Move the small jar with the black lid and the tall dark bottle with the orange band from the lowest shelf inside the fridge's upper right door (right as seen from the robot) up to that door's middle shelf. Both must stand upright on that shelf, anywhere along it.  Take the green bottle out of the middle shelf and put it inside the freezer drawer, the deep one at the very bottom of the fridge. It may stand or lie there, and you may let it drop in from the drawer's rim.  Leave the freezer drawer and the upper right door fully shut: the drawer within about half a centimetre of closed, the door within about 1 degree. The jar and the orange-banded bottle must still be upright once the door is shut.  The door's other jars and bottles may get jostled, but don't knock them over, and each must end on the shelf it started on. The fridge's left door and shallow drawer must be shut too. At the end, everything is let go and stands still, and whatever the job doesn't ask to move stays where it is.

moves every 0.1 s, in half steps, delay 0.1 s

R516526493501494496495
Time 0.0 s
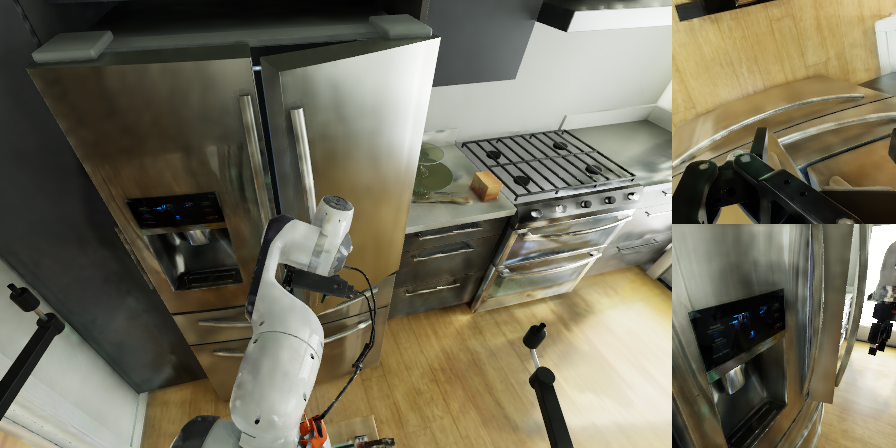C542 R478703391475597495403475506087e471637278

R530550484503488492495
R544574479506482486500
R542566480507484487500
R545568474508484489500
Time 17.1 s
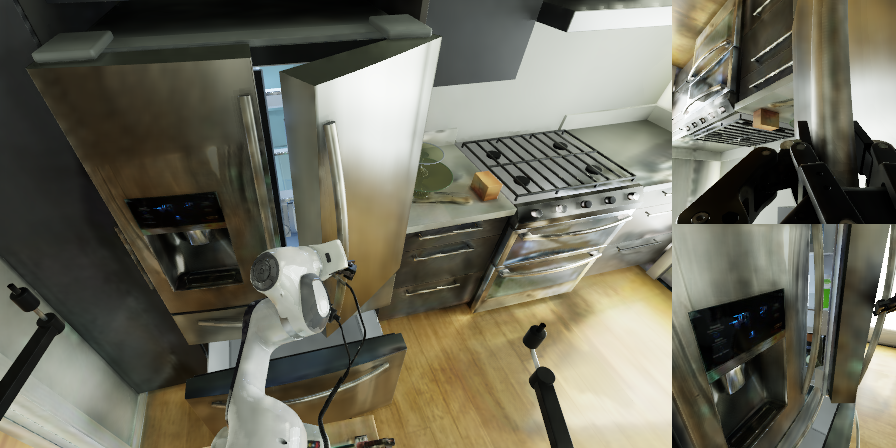C542 R511675402544563564418499557031e470657246

R561504462503478497500
R562506466501476496500
R571508466501472499500e556556466
R555510473501478499500
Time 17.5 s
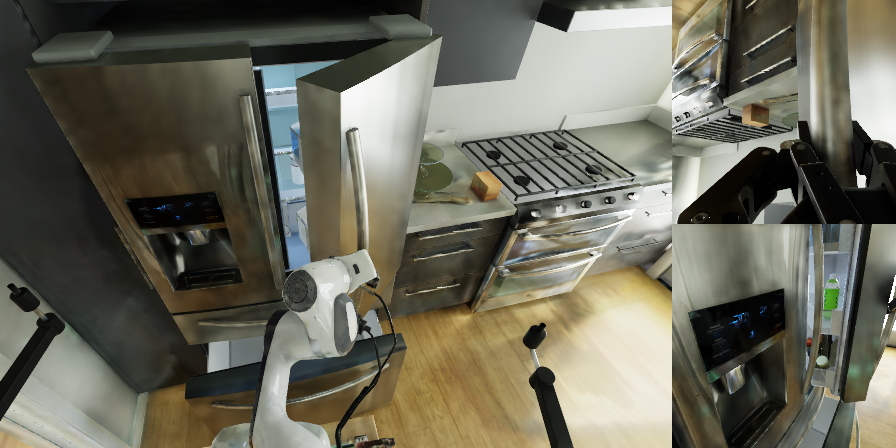C542 R521674397538561569412499548031e475664240

R564510473500480500500
R571510474499478499500
R566508479497478500500
R565504477499478501509
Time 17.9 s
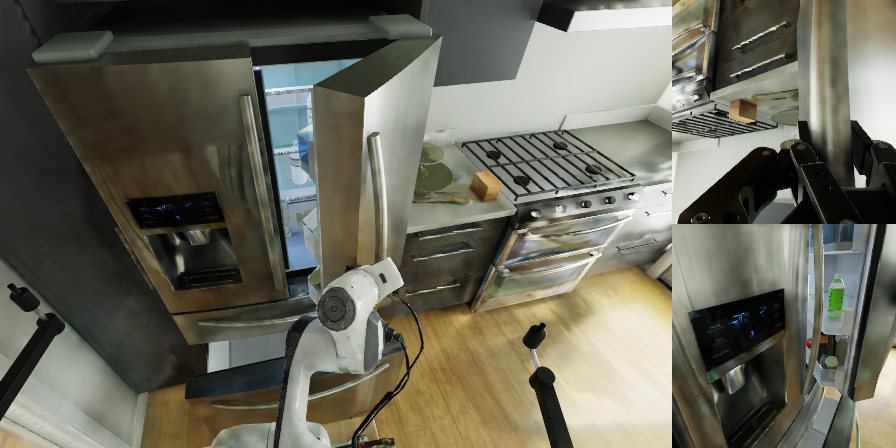C542 R531674393532560573408500540031e480669237

R561502476497480503509
R525486460497488503507
R489472446494496503500
R464446425
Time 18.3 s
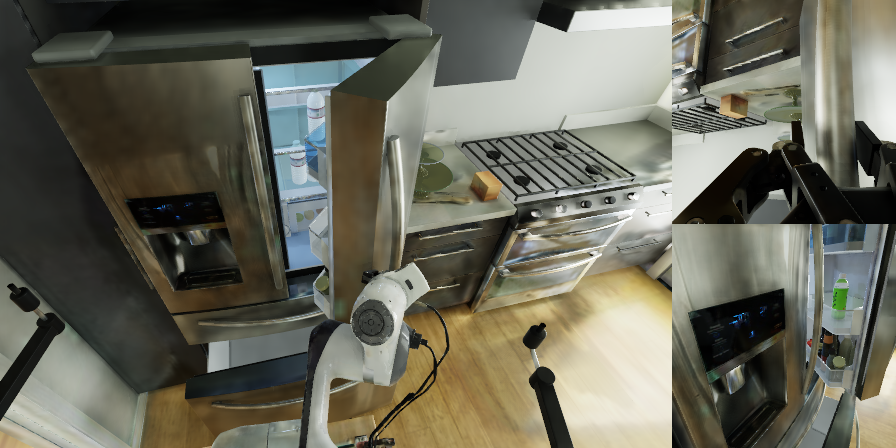C542 R538672389527560575406500534041e484674235

R452428410
R463448427
R477476452
R489504477494498503500
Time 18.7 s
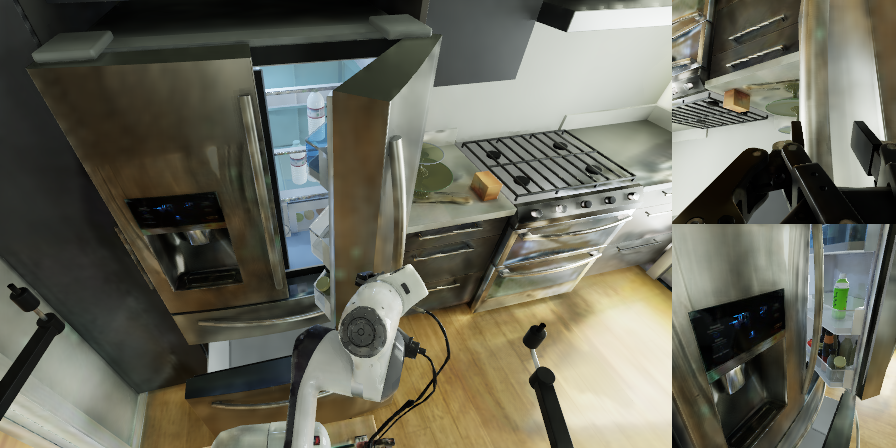C542 R533661378529559576406500535041e481680231

R493518493493498504500
R493520499493498504500
R493520499493498504500
R493514501496498504500
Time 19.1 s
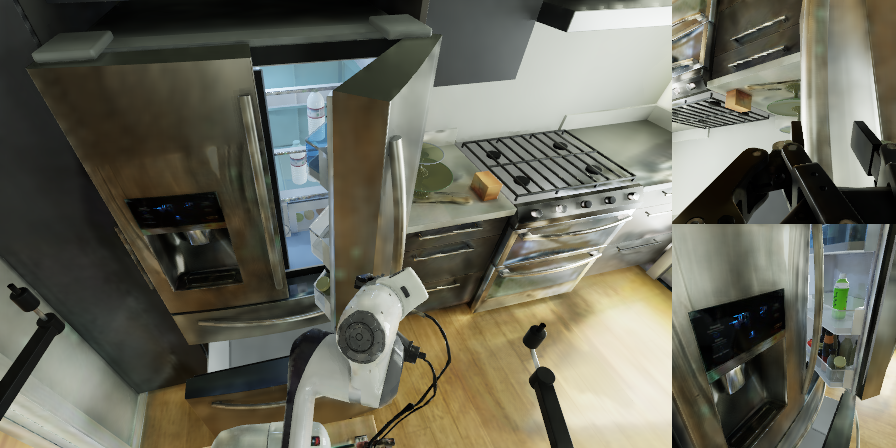C542 R533662377528560575406500535041e481681230

R494508503
R497504503
hold
hold
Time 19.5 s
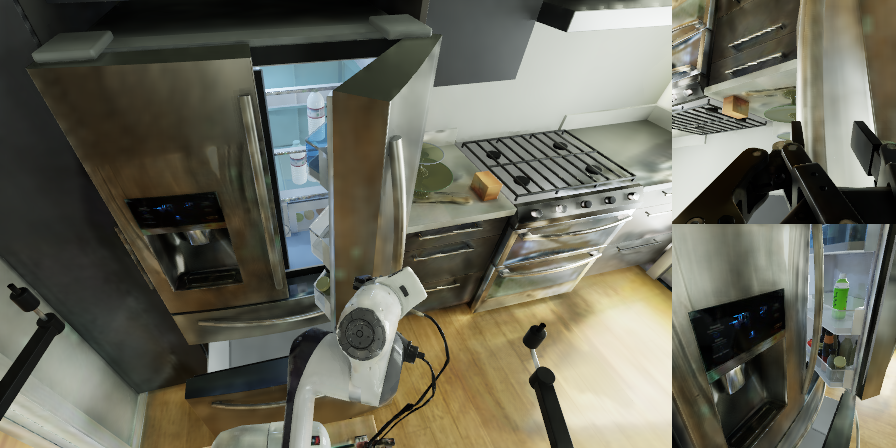C542 R532663377527562574406500534041e481681230

hold
hold
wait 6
R472494500497506500484
R442488502496512501484
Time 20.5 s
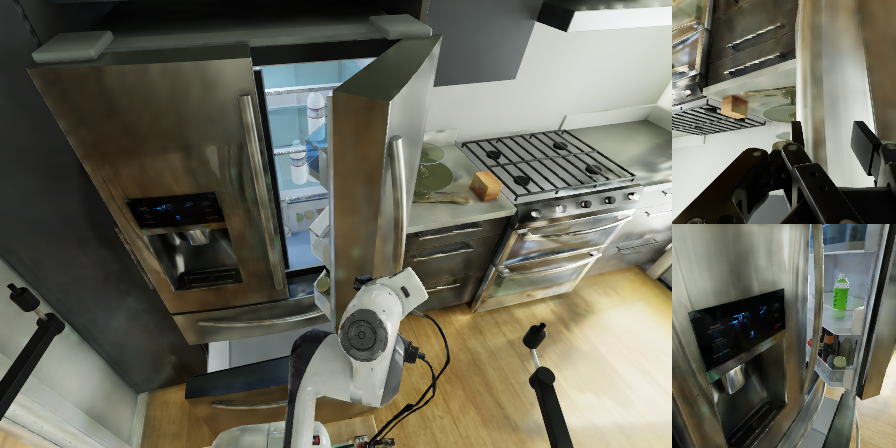C542 R532663377527561574406499534038e481681230

R414484502493518501487
R425490502493516501500
R426496509492520500488
R431502516490524501488
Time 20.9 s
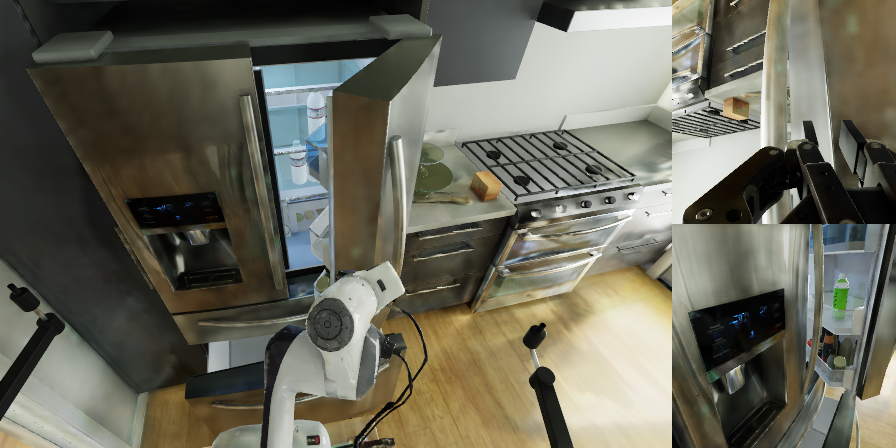C542 R520659378529563572408498539022e479680231

R422504521490528501491
R441506520492524500500
R446510531490526499494
R448512541492528500494
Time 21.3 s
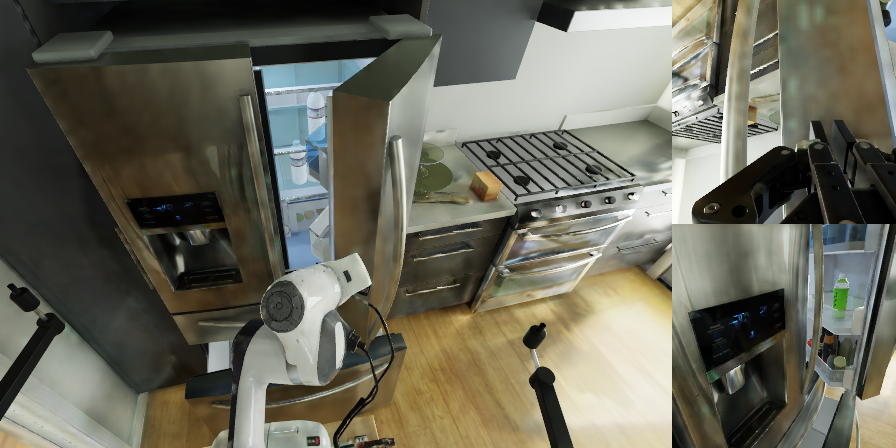C542 R508658380535564568412498547011e474675233

R439512553492530500495
R453510547492524500500
R458508554493526499500
R459506561494526500500e428422561
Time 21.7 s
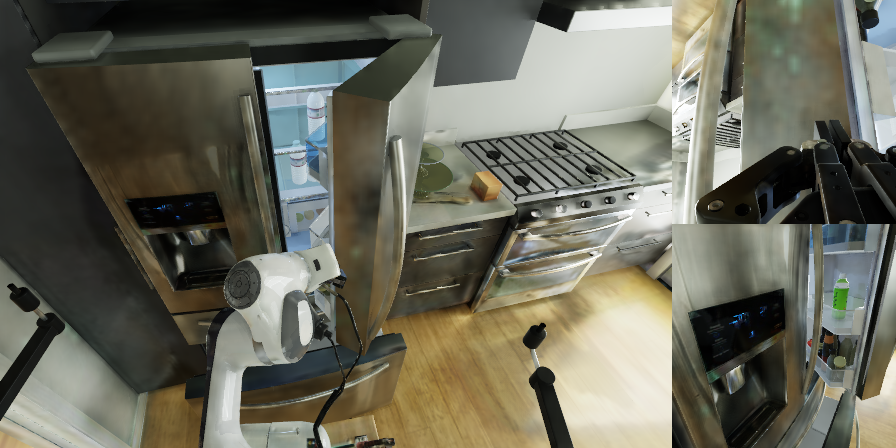C542 R498659386541565563417498556006e468667237

R451504569494530500500
R462504561496524499500
R466504571496526499494
R469506579496526499494
